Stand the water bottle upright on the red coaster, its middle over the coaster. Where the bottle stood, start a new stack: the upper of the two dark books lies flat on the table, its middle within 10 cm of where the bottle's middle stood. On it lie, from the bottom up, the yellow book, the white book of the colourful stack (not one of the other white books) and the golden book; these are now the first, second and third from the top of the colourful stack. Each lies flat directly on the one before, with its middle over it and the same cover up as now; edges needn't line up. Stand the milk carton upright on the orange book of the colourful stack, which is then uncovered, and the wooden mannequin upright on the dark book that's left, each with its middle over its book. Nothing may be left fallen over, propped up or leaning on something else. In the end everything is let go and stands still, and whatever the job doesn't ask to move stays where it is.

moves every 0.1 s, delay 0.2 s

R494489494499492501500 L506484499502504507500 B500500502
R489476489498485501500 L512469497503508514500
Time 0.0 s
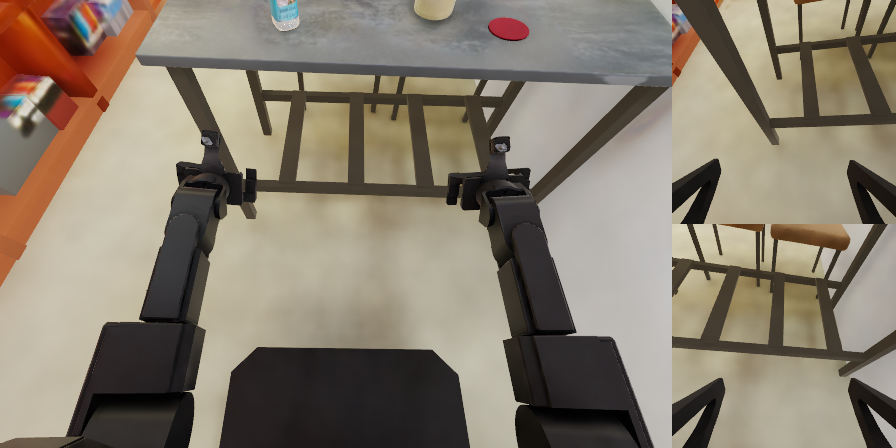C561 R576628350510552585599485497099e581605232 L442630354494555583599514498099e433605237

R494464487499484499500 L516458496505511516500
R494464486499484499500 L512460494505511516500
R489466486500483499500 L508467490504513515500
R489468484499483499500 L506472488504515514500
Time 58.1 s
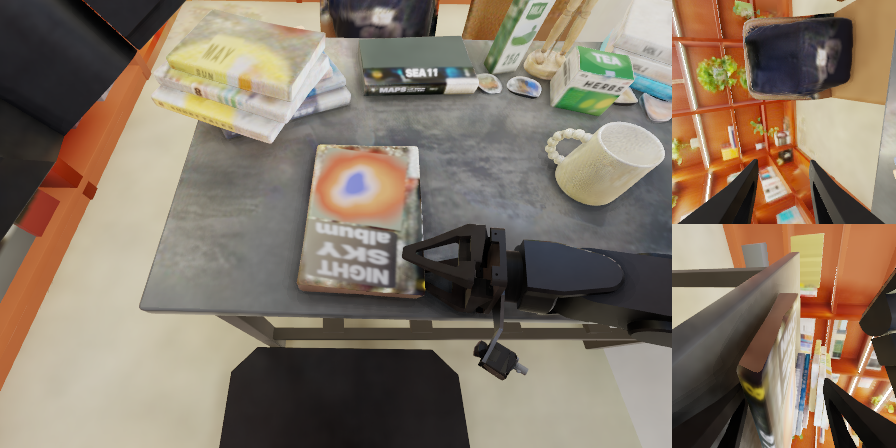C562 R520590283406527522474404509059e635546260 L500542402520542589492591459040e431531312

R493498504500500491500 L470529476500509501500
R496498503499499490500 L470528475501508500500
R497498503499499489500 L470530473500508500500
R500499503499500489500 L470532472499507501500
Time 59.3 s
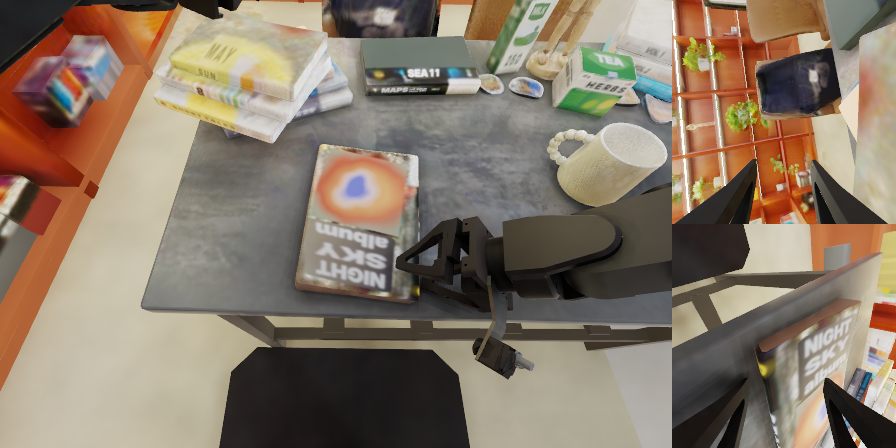C562 R523592282429569514433428517059e631538272 L467550375552529580484596476041e387537283

R513486512503501500500 L469525473499503499500e478509464
R506480520503500501500 L468525473499502499500e479507463
R503476526504500502500 L469525473498502499500
R504476531504501503500 L469524473499503500500
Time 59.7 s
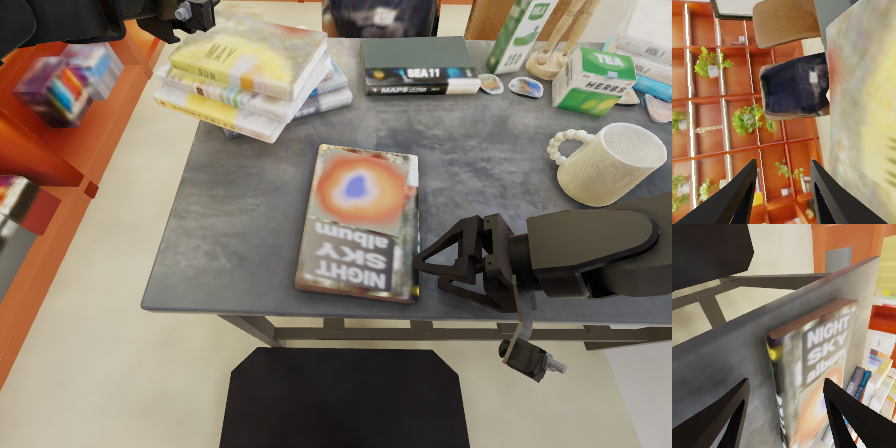C562 R527588282428568512433427516059e634533269 L456552366557524578485597480041e378537270

R504476536503501503500 L468523473499503500500
R504475540504502502500 L468526473498502500500
R501478543504502503500 L468525474499502500500
R498482543503501505500 L468526473499503500500
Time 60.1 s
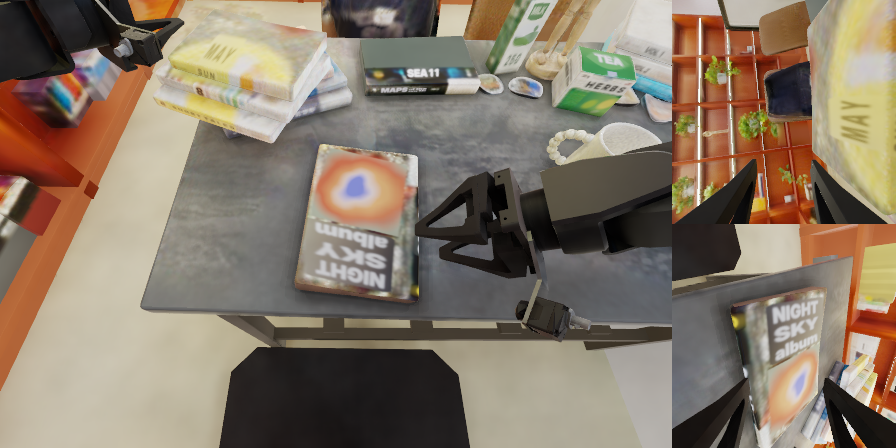C562 R526580289425565510436424513059e634529270 L446553358562521576487598484041e372535259

R496485544503501505500 L468527474498503500500
R495488546504501504500 L466528476498503499500
R494490547504501504500 L465528477499503499500
R494492545503501504500 L463531478498502500500
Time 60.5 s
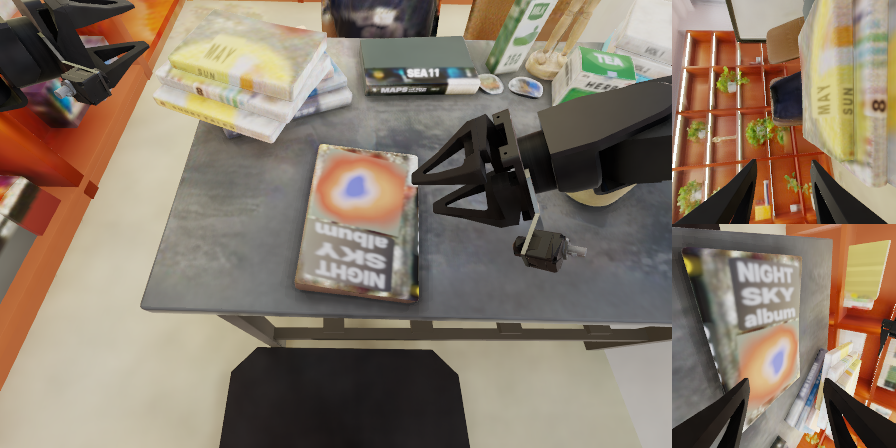C562 R523573303420559508442419510059e632527273 L436555347570513571490599492042e367529247

R495493546503501505500 L464531478498502499500
R494493548503501505500 L465532478498503498500
R495496547503502504500 L466534479497502498500
R494496546503501505500e486512515 L469534482496501499500
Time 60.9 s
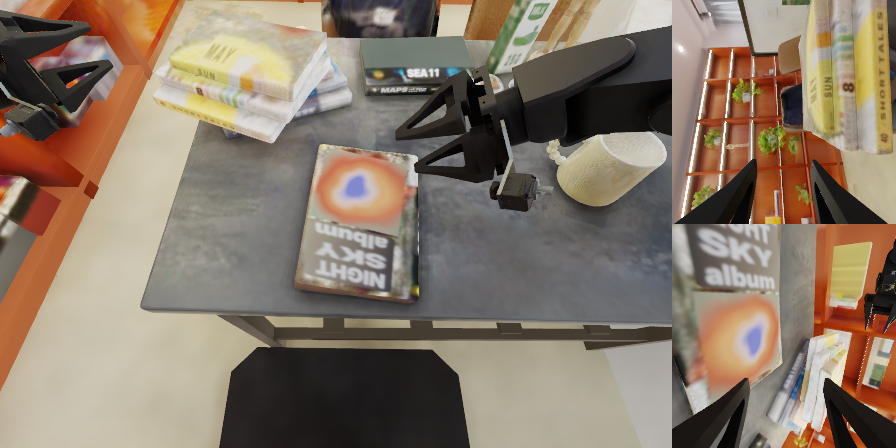C562 R519571316415553506448415507059e627529280 L425558339576505565494600499042e366526241

R494497546502501505500e485513515 L473531483496501500500
R493499546501502505500 L476528484496501499500
R494505542500502504500 L483525488495500500500
R495503545500502505500 L489523493494498502500
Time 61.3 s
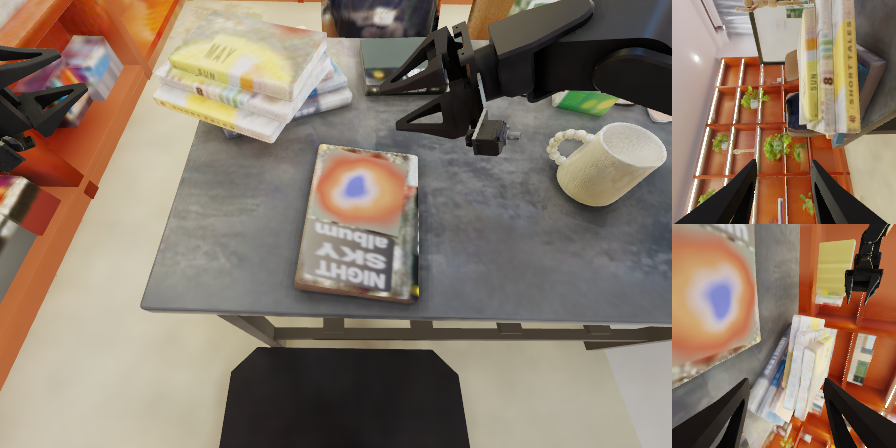C562 R515569329412546504454411503059e622532286 L418561335579501562497600502041e365525239

R495503543500502505500 L494518493495499502500
R495504544501503504500 L495518493495499501500
R495504544500502504500 L496518493495499501500
R495503543500503504500 L496518493495500501500
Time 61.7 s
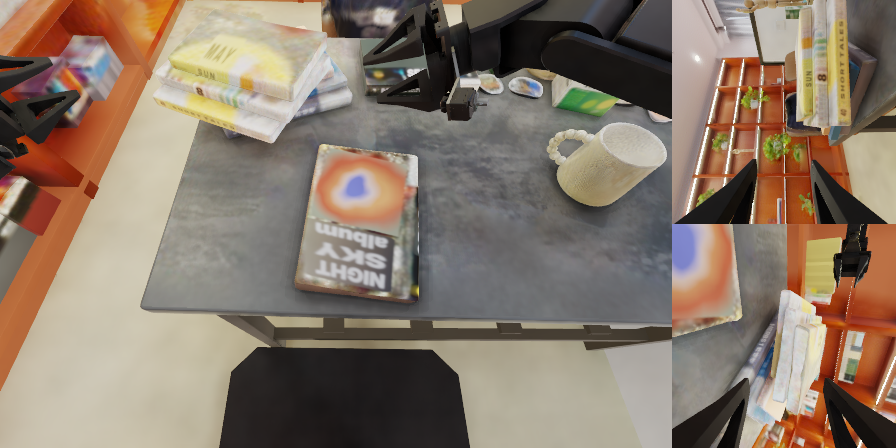C562 R510569344408539502461408501059e612535294 L415563334579501562497600501041e365525239

R495503544500504504500 L497513495497500501500
R496503544500504504500 L496507498
R496503544500505504500 L498505498
R496502541500505504500 L499503499
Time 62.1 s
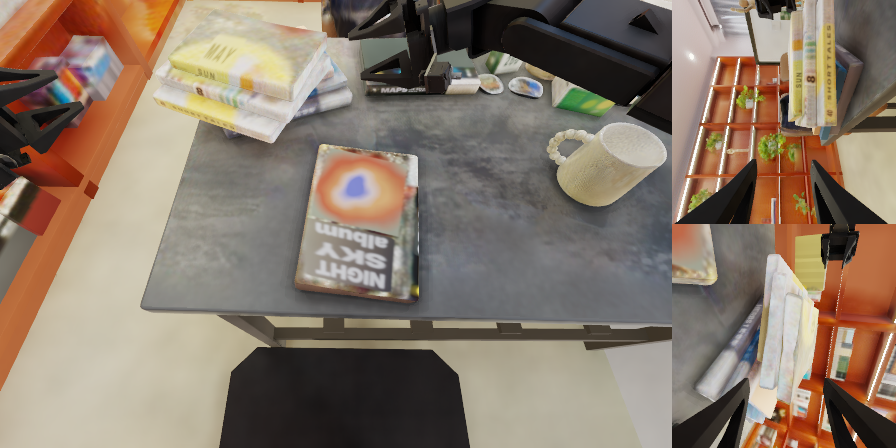C562 R505569358405532501468405501059e602538300 L414567333578504562497600498042e365525239

R498502538500505503500
R499502533500505502500
R501501528501505501500
R504500519501504501500
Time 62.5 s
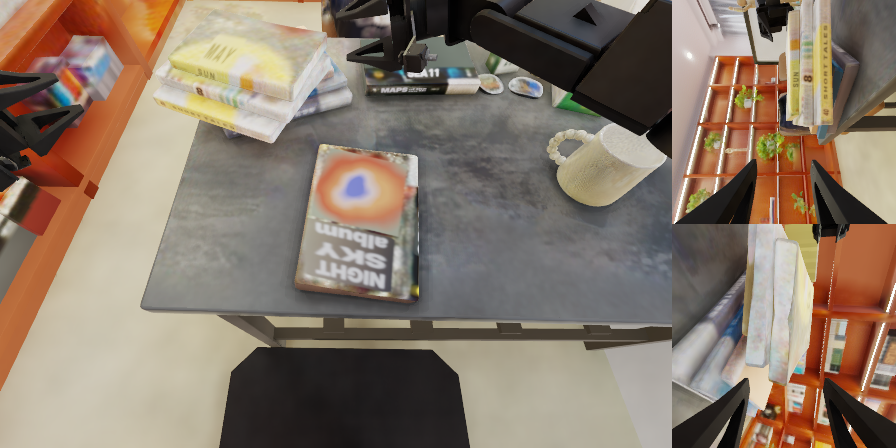C562 R500570369404527503473404503059e592540305 L414567332578504562496600497042e365525238

R504499517500504501500
R503499517500504501500
R501498516500503501500
R501497514
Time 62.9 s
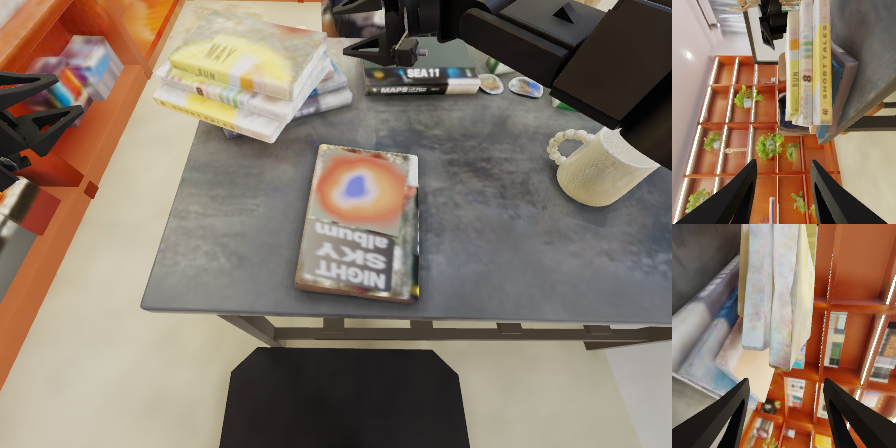C562 R499571374404526506474403503059e588540307 L414567332578505562496600497042e365525238

R503496515501504500500
R503494515501504501500
R503494514501503501500
R503495513501503501500
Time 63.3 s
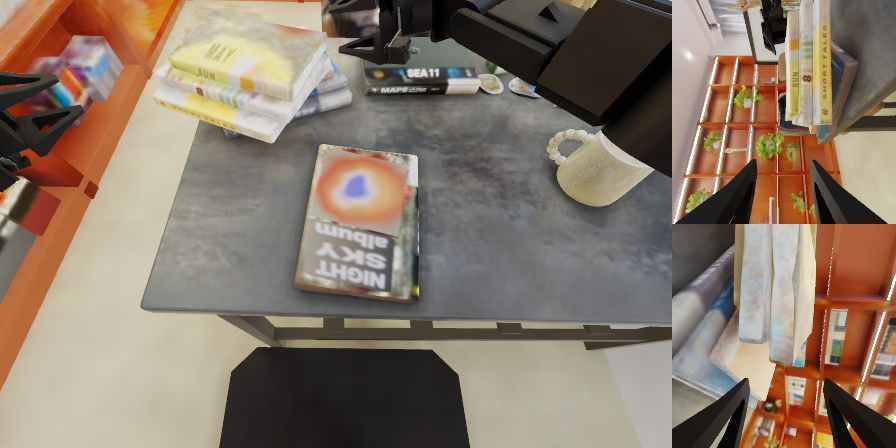C562 R498571377403525507475403504059e584541308 L414567332578505562496600497042e365525238

R504495509
R505495507
R506495507
R506495507
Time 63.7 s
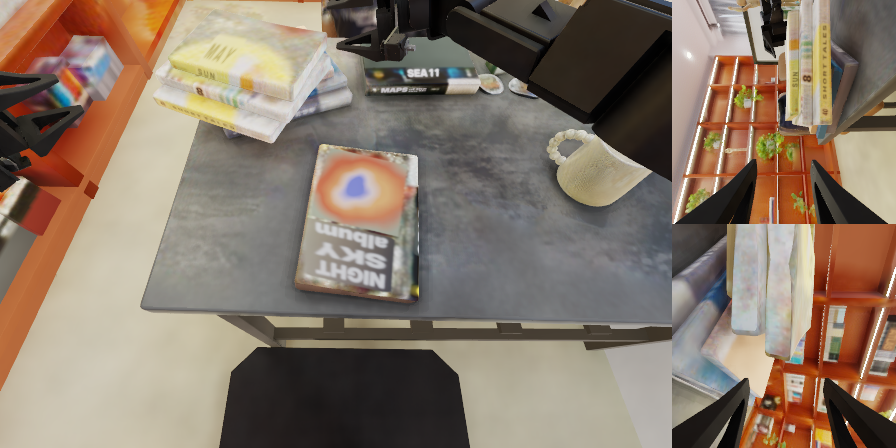C562 R497571378403524508476403504059e582541309 L414567332578505562496600497042e365525238

R506495507
R504496505
R503498503
R502500501
hold
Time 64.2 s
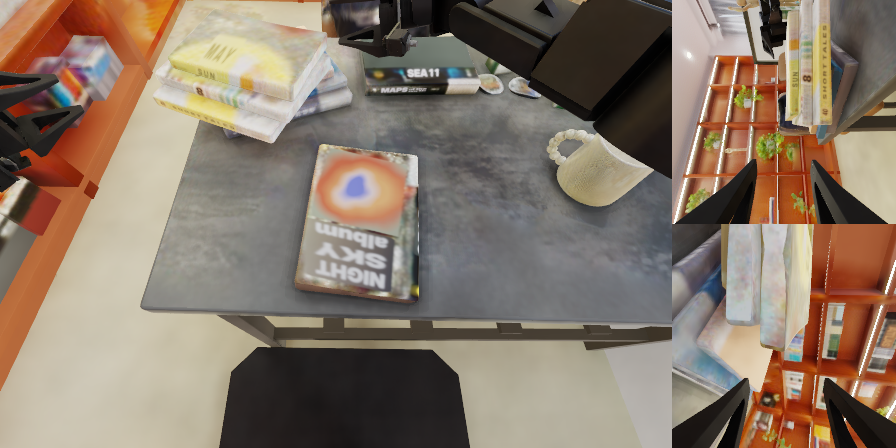C562 R498570380403524509477403504059e582540309 L414567332578505562496600497042e365525238

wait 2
R492504497500495500483
R484507494500491500483
R484507498500494499492
R485506496500496499500
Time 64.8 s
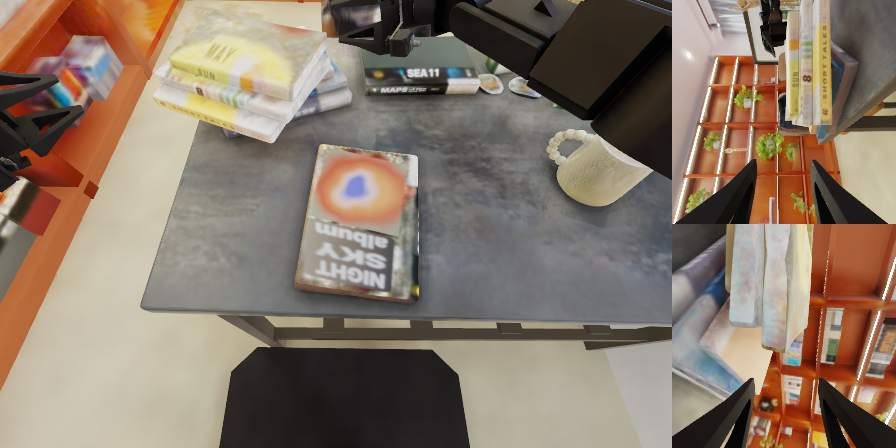C562 R497571379403523503477403502041e580540310 L414567333578505562496600497042e365525238

R490506496500497499500
R493507497
R491507495499498499500
R490507493
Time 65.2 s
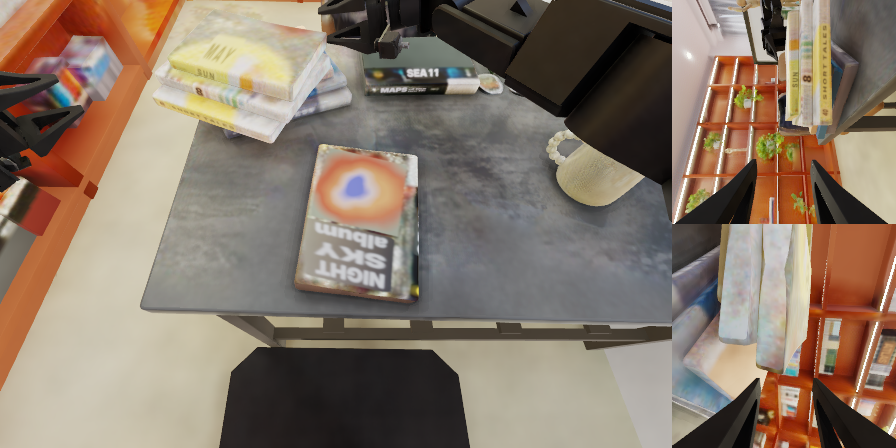C562 R493571378403523500477403501041e575541311 L414567332578505562496600497042e365525238

R491508493
R491508491
R490509491
R489508489500497499500
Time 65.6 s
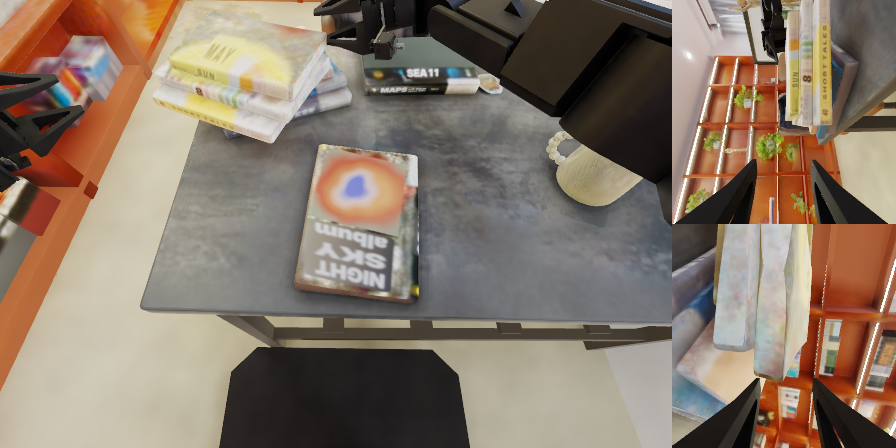C562 R491571378403523500477403501041e574541311 L414567332578505562496600497042e365525238

R491508490
R492507491
R493507492
R494507492
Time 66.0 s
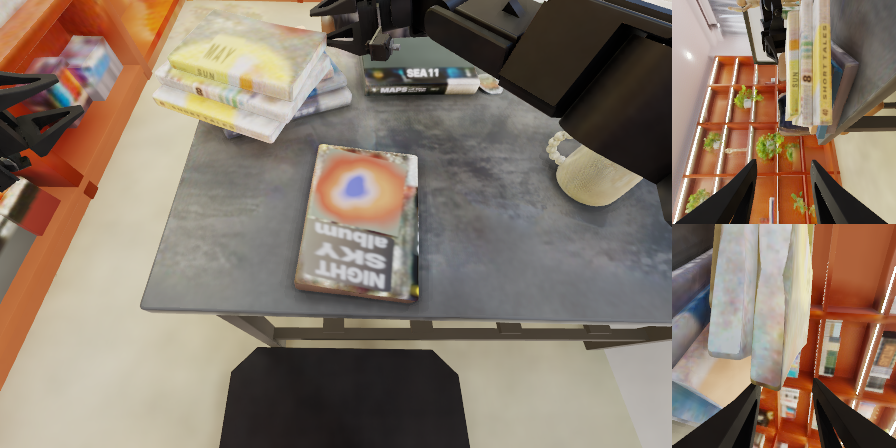C562 R490571377403523500477403499041e574541311 L414567332578505562496600497042e365525238

R494507492
R494508492
R495507494
R496506496
R497505497
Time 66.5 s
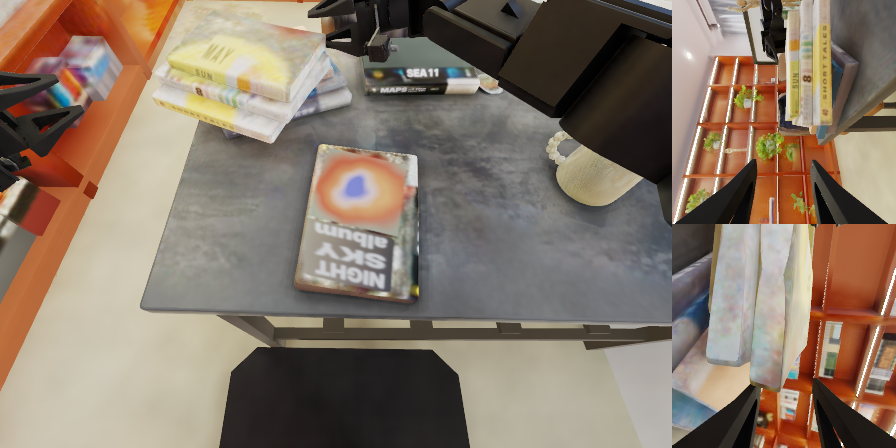C562 R489572376403524499476403499041e574541311 L414567332578505562496600497042e365525238

hold
R502499502
R502499502
R502499502
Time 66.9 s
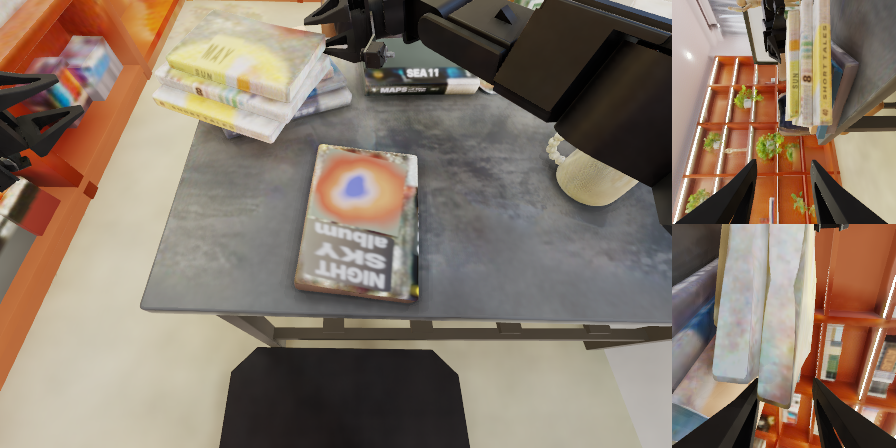C562 R488573375403524497476403500041e573542311 L414567332578505562496600497042e365525238

R502499502
R502499502
R502499502
R501499501
hold
R501500500500500500460
R501499500500500500460
R500499500500500500474
R500500500500500500478
R500501500500500500478
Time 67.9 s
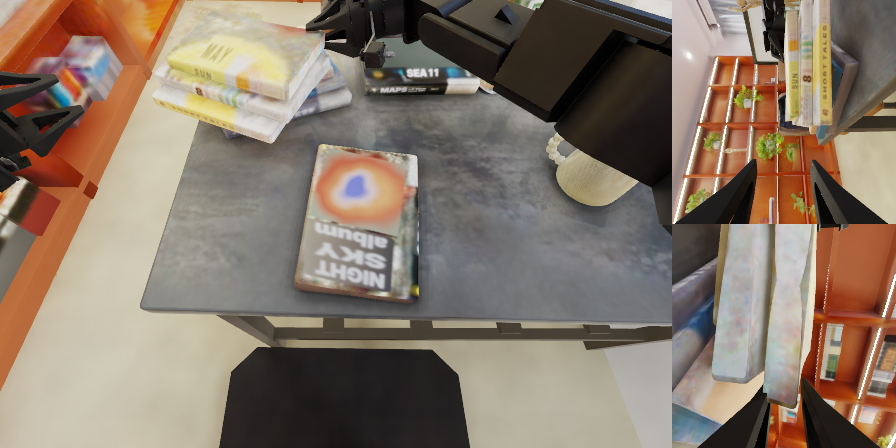C562 R488573375403524498476403500023e573542311 L414567332578505562496600497042e365525238

R500500500500500500478
R504489503499500508490
R507479505499500516490
R512471502499502514479
R515470498498505510482
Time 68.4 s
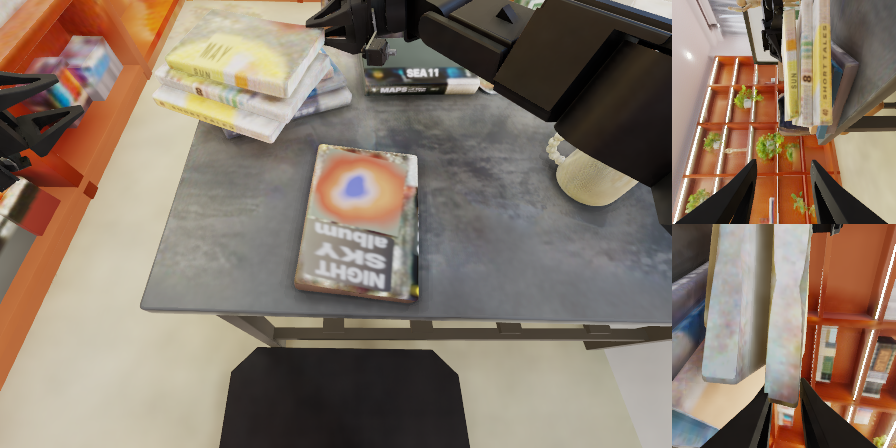C562 R488569375402517495483402499020e575542311 L414567332578505562496600497042e365525238

R519464485501504507483
R518461476503503505483
R514464469503500504490
R511474464502500504490
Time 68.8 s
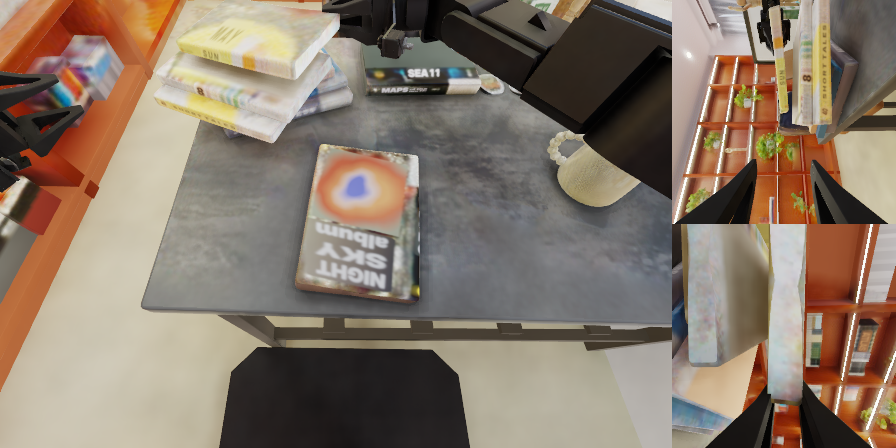C562 R497562373401510505490401504018e587544306 L414567332578505562496600497042e365525238

R512480463502502504490
R513485461502501504490
R516487462502502503490
R516485463502503503490
